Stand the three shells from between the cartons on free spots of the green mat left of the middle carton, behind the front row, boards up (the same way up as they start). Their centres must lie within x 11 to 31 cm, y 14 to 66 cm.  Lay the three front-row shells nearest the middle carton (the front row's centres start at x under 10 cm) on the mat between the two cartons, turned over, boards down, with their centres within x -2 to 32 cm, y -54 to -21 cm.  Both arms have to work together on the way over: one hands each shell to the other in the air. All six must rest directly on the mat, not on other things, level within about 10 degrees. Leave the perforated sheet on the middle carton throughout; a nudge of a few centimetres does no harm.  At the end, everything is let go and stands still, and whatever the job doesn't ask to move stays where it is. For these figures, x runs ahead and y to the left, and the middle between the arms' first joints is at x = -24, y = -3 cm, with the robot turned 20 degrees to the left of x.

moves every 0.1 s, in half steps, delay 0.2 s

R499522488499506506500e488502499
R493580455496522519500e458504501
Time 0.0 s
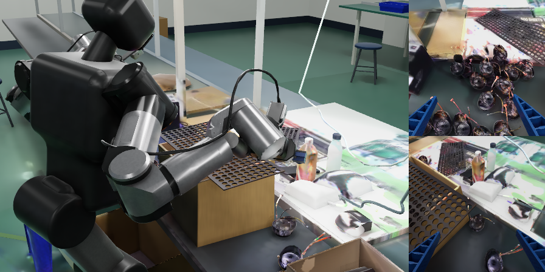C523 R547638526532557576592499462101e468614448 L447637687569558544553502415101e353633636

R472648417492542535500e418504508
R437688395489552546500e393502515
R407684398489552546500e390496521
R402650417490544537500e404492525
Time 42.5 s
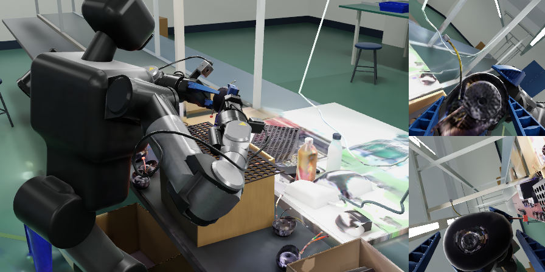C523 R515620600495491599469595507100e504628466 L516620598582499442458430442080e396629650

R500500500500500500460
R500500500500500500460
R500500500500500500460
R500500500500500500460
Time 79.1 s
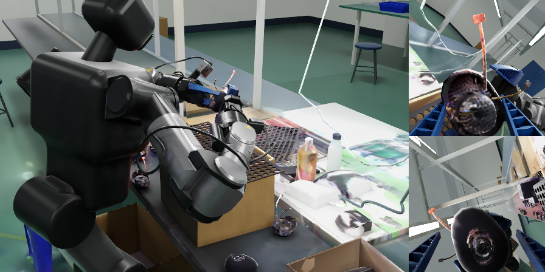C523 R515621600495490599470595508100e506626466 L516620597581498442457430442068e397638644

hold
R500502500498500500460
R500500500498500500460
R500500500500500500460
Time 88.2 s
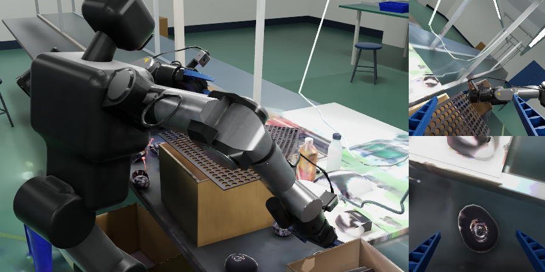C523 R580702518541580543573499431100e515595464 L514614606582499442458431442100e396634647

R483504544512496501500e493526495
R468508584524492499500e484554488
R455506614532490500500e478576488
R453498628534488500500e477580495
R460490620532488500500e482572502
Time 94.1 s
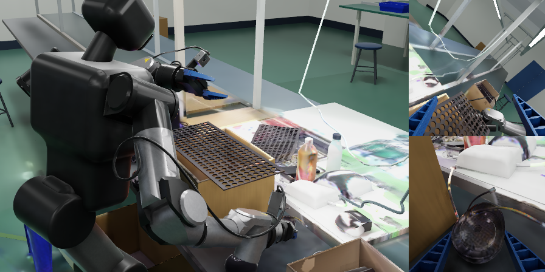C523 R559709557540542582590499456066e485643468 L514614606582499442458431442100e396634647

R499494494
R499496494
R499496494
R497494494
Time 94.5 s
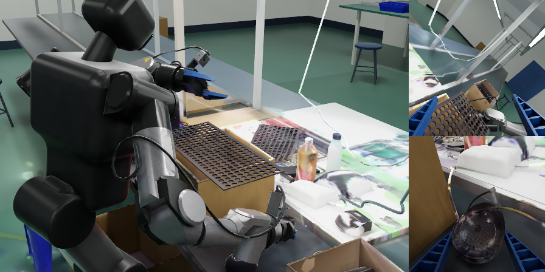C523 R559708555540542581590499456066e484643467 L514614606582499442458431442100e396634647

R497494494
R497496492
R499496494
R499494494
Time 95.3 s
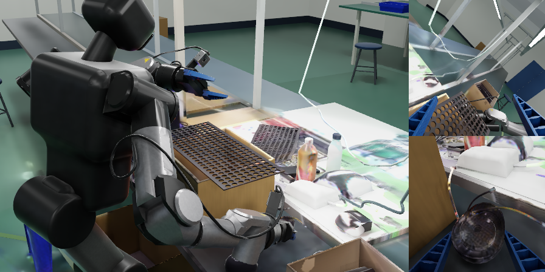C523 R558707553540542581590499456066e482642466 L514614606582499442458431442100e396634647

hold
L497504492508504497500e504502500
L488514469533510488500e508496501
L478528448562518479500e513490505
L468542437586528474500e519484508
L468552447595530471500e521480510
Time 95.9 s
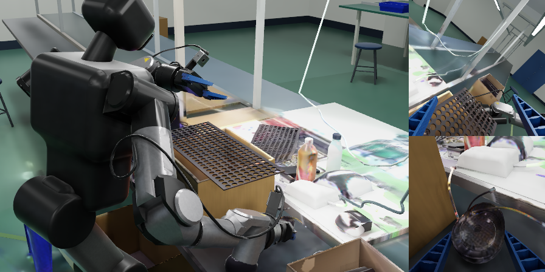C523 R558707553540542581590499456066e482642466 L512616602579504438451444433100e397633647

L469552463595530469500e519478510
L474550481587530472500e517480508
L482540498572524477500e515484506
L490522503543514487500e510490503
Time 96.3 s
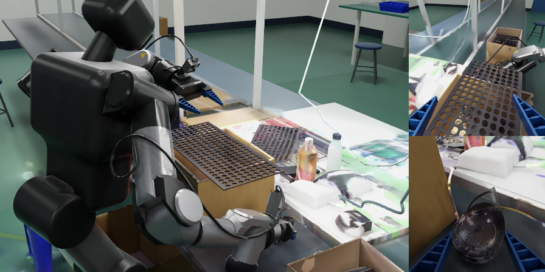C523 R558707553540542582590499456066e482642466 L505629593568536436428514432100e400629649

L496508500516506496500e504496502
hold
hold
hold
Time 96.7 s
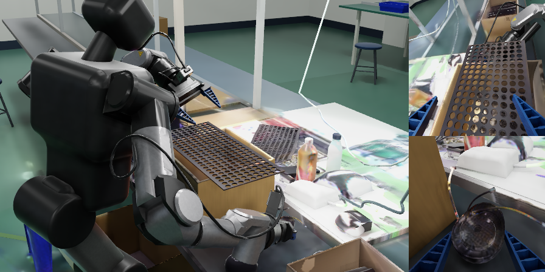C523 R558707553540542582590499456066e483641466 L504631593566544439426530441100e402628650

hold
R528472497506504499490e510496499
R596396493518514496490e534482494
R662304491531522492490e561462491
R677238497541520487490e575450491
R641238503539514485490e568450494
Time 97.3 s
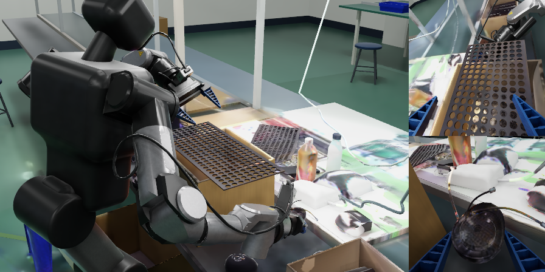C523 R575687552548531582585505448066e488638465 L504631594566544439425531441100e402628650

R581314506527506489490e544464497
R531418504511502495490e518484500
R506486501
R500502500
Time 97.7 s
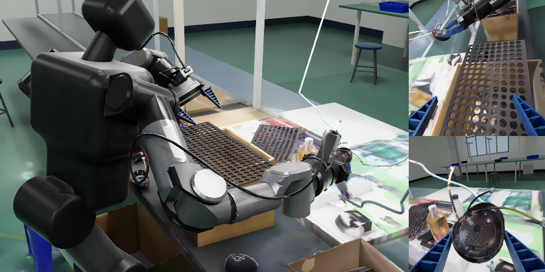C523 R594651553555511583582510444066e498631464 L504632594566544439425531441100e402628650

hold
hold
R483484524497490494490e506494501
R434444586492464485490e528476501
R359402650484430470490e555450504
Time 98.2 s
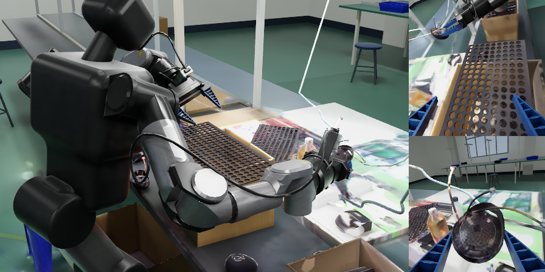C523 R593649554554511584583509445066e500629464 L504632594566544439425531441100e402628650

R285396673473406461490e571426508
R233430644461396456490e574408513
R222478585454398453490e569402518
R253518523453408457490e555406522
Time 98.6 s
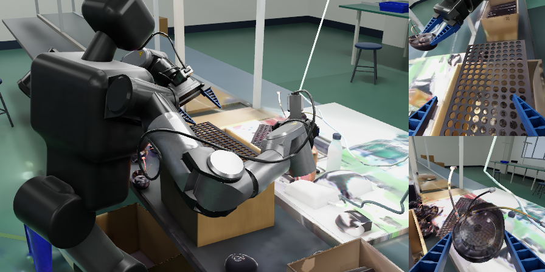C523 R560633581509518598599485494066e508620465 L504632593566544439425531441100e402628650

R313538482456430465490e539420520
R392530475471458477490e522448514
R460514487489482489490e509478507
R494504497
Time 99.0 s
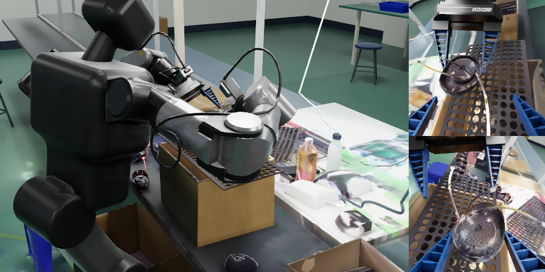C523 R514636585463552577575469558066e519603469 L504632593566544439425531441100e402628650

hold
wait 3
L513508488500500500491
L522514479500500500491
L521514477500500500494
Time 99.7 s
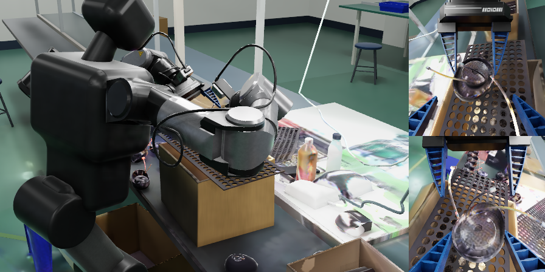C523 R513637584462554576574468559066e520601469 L505632593566544440426531441097e403628649

L518510484
L514508486
L511508489
L509506491
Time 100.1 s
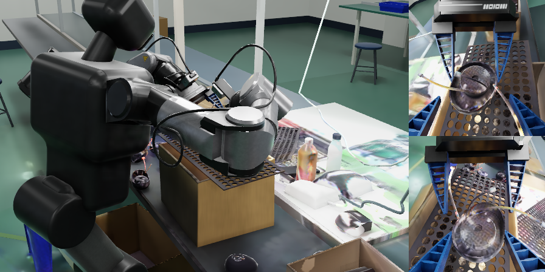C523 R513637584462554576574468559066e520601469 L509635589566545440425531441091e406629648

L509504493
L509504493
L507504491
L507504493
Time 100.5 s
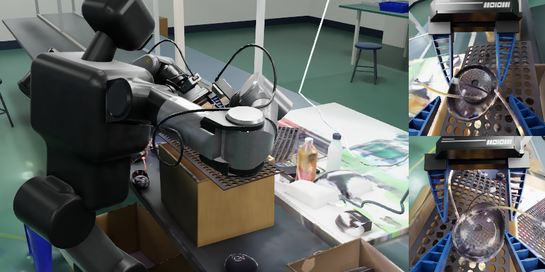C523 R513637584462554576574468559066e520601469 L510636588566545440425531441091e408630647

L505502495500500500460
L502500498500500500460
L500498500498500500460
L500500500498500500460
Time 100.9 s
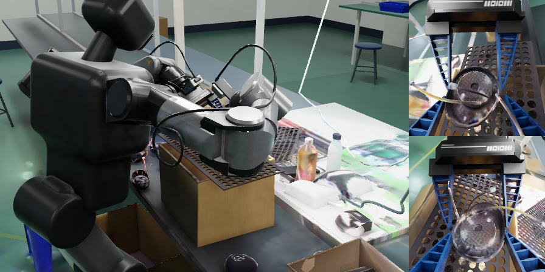C523 R513637584462554575574468560066e520601469 L511637587566545440426531441065e409630646

L498500498498500500460
L498500498498500500460
hold
hold
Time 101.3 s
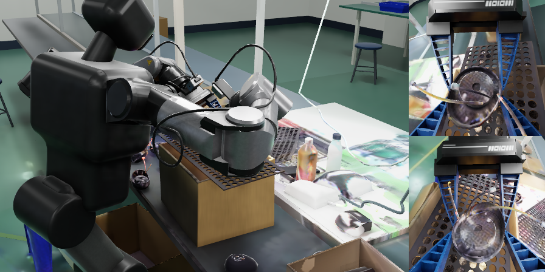C523 R513637584462554575574468560066e520601469 L511637587566544440426531441065e409630646

hold
hold
R502500500500502500524
R502500500500502500524
R500500500500500500520
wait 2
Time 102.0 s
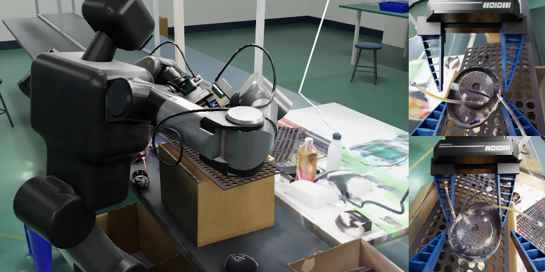C523 R513637584463554576574468559087e519601469 L511637586566544439425530441065e409630646

hold
hold
R505494491500500502513
R510488481500500502513
R514482478500502500507
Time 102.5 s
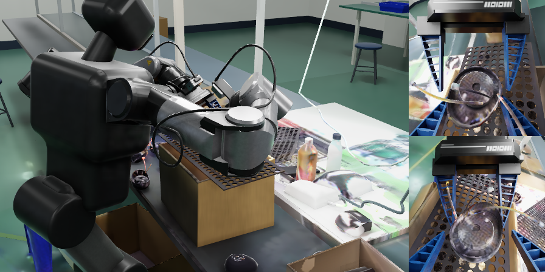C523 R513637584462554575574468559091e519601469 L511637587566544439425530441065e409630646

R512484480
R512484482
R512484480
R514484478
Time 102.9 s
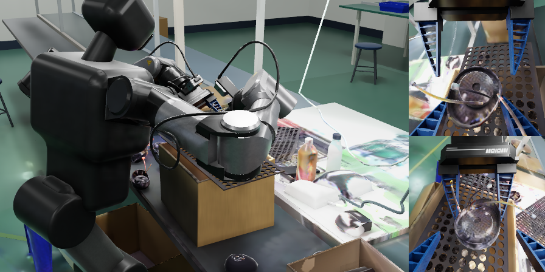C523 R515634580462554575574469559100e517602467 L511637587566544439425530441065e409630646

R512486480
R507490491
R502496498
hold
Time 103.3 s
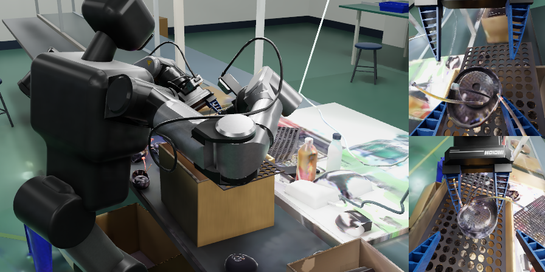C523 R517631576463554575574469559100e516604465 L511637587566544439425530441065e409630646

hold
L513498523500492500490e498502500
L545496587494470499490e490510497
L573500677484442498490e477522493
L572516769478416499490e467532490
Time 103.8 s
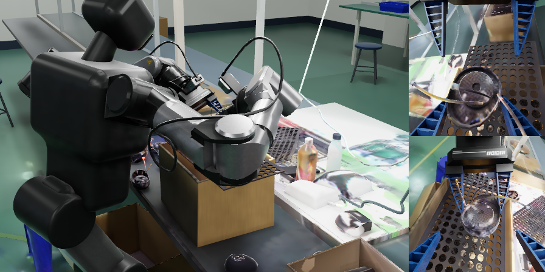C523 R517631576463554576574469559100e515604465 L514636591570544443429530437065e408631646

L537546844474398501490e456538485
L506538717482438502490e473524489
L458566737480432504490e468526488
L392610831474400505490e455536481
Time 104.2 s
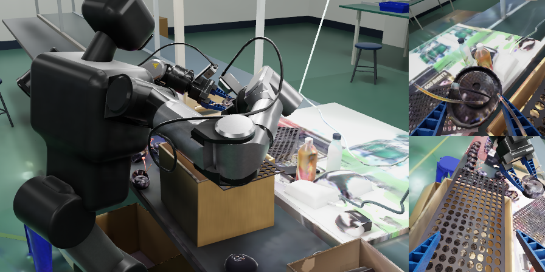C523 R517631576463554576574469559100e515604465 L525641644591538484476519405065e402636644

L400598743481428508490e462526486
L359616704481434510490e466524484
L283652743477412511490e457528479
L321630668481436512490e462520484
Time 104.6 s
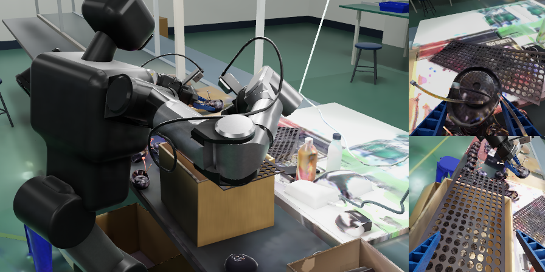C523 R517631576463554576574469559100e515604465 L506659700585542532533505406065e394642641

L322618610483448512490e468518484
L284626612486438514490e468518482
L333606570487456512490e472514485
L385570532491472507490e483508490
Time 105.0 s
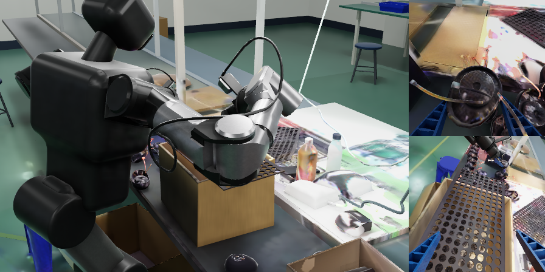C523 R517631576463554576574469559100e515604465 L469684730561553559569499428065e389645638

L411548527493478505490e489506493
L437540512495486505490e491504495
L490506501
hold
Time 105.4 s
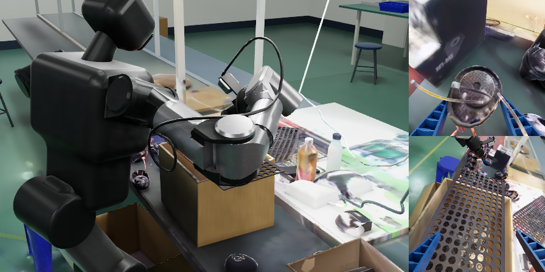C523 R517631576463554576574469559100e515604465 L443700739543561566584500445065e384648635

hold
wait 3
L502520504
L505540507
L509544507
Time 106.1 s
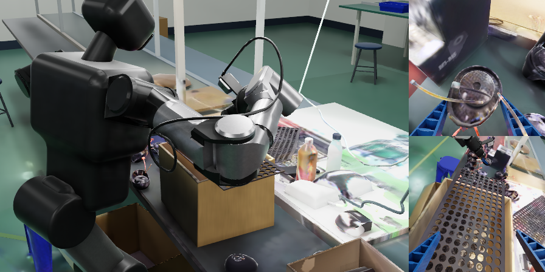C523 R517631576463554576574469559100e515604465 L443701739543561567584500445065e385647636

L511536509
L509530509
L509528507
L507514505500500500518
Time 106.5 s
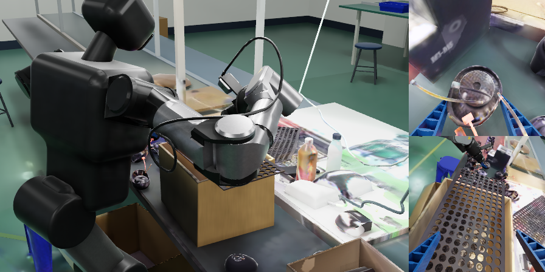C523 R517631576463554576574469559100e515604465 L444709741543561566584500445065e388646637

L506500501500500500518
L504496502500500500515
hold
hold
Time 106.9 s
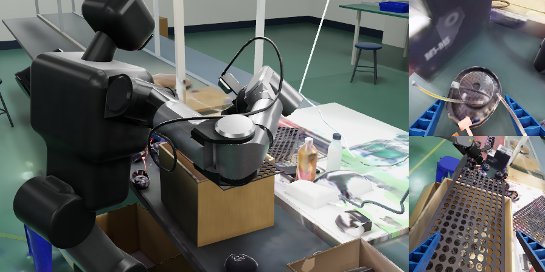C523 R517631576463554576574469559100e515604465 L445711741543561566584500445081e391645639

hold
hold
L493474491
L486450482
L479442478502502500519
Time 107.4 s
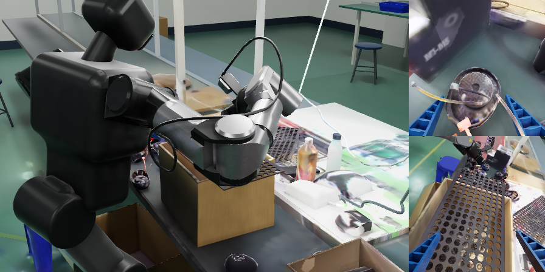C523 R517631576463554576574469559100e515604465 L445710741543561566584500445081e390645638

L475446477500500500519
L482468488500498500511
L490490499
L494502501
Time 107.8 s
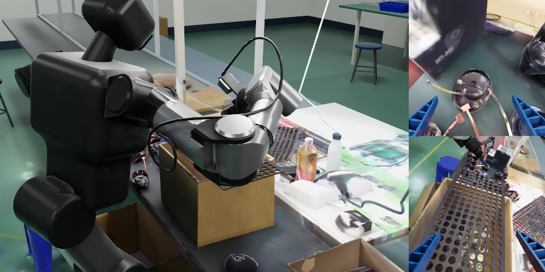C523 R517631576463554576574469559100e515604465 L443699736544561566583499445100e382649634

L496502500
L496500500
L496500500
L496502500
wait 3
L498498498502502502500e496500500
L497498490503510506500e486498500
L497498478501518508500e476496499
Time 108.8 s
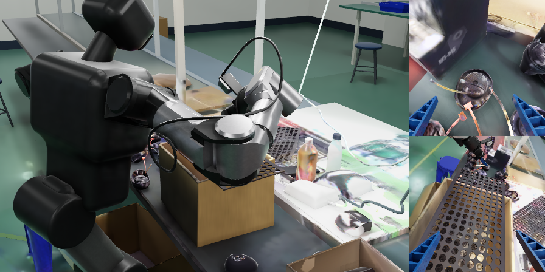C523 R517631576463554576574469559100e515604465 L442699736544561566584500445100e380649633

L498498462501526512500e464494498
L498500448502534516500e453492495
L499506428502544518500e445488494
L501508409500550518500e439486491
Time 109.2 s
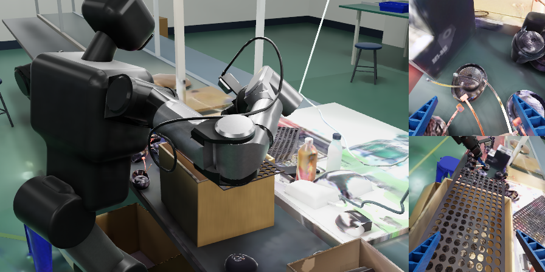C523 R517631576463554576574469559100e515604465 L441699729550564558572507430100e374648633

L501514389498556518500e436482489
L501516369498562516500e434476490
L496520349496566515500e434472488
L491520336491566513500e438470487
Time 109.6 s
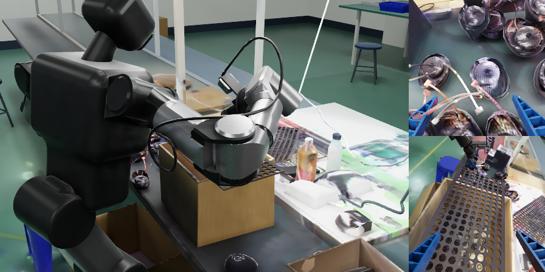C523 R517631576463554576574469559100e515604465 L442700711560569539542514410100e363645631

L486516328489566511500e444468488
L480512329489564507500e450466490
L475506336486558504500e456468489
L472502350484550502500e463470490
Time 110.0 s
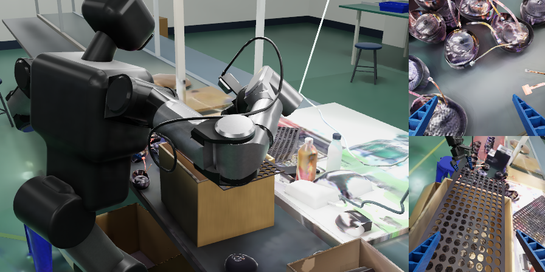C523 R517631576463554576574469559100e515604465 L441702677565576504494511401100e351639629

L473496374486540500500e471474493
L477494406490528499500e477480495
L485496443494516499500e487488495
L493500477496508500500e496496498
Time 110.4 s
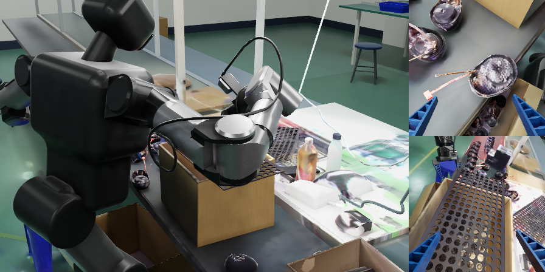C523 R517631576463554576574469559100e515604465 L436702649562575476461502408100e344633628

L497502494
L502500500
L504498498
hold
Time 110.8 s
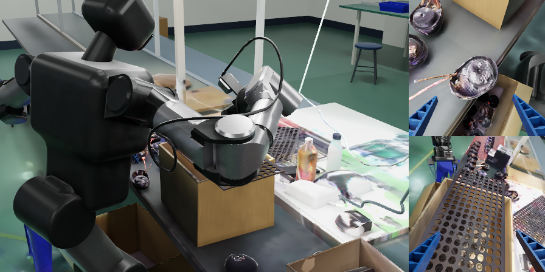C523 R517631576463554576574469559100e515604465 L434702644560574471457500410100e344632627

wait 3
L515518492
L530538484
L538546479
L538542481
L533536486
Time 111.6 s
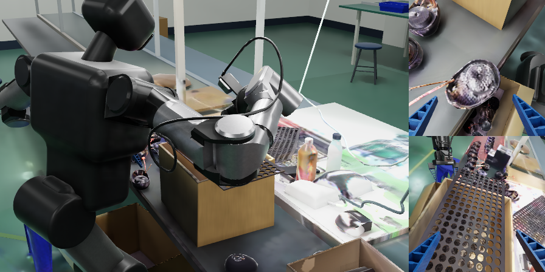C523 R517631576463554576574469559100e515604465 L438706642560574470456500410100e346635627

L527530489
L515516494500500498460
L506504497500500498460
L500500500500498500460
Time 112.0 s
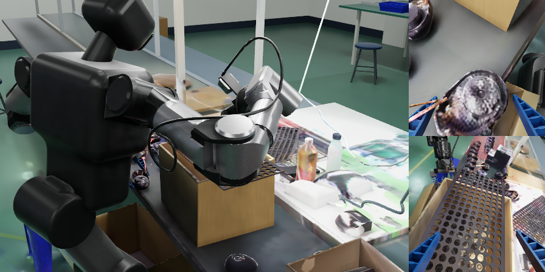C523 R517631576463554576574469559100e515604465 L444713639560574470456500410093e351640627

L500500500500498500460
L500502500500500500460
L500502502500500500460
L500482500
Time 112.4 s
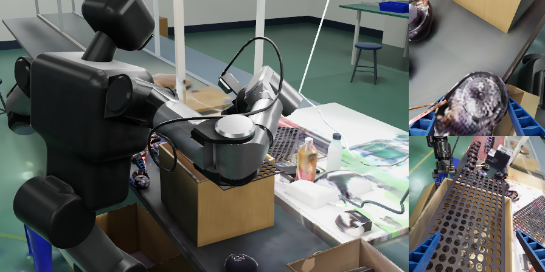C523 R517631576463554576574469559100e515604465 L444713639560574470456500410079e351641627

L502464500
L505442509504498496490
L510428513503494494490
L526416529506488485490
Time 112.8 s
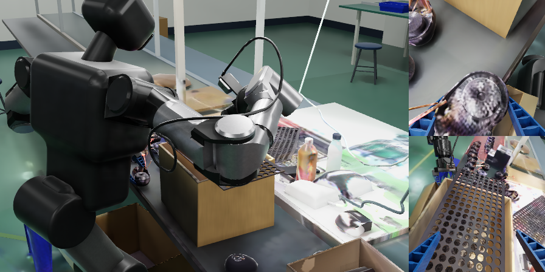C523 R517631576463554576574469559100e515604465 L445707639562573471457501410079e349638627

L541410543510482479490
L548410551509478475490
L549412553511478473490
L551412552511478473490
